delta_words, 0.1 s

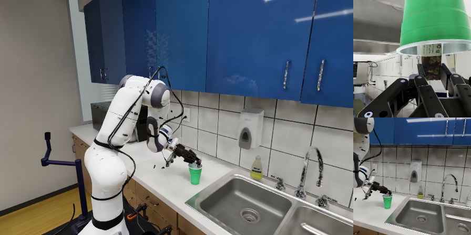R 137 528 1042, 86 44 -25, 28 0 96, 27. Camera 675, 0 23 97, 100 0 0

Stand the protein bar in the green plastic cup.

R down 15 away 2 tipright 1 close 27
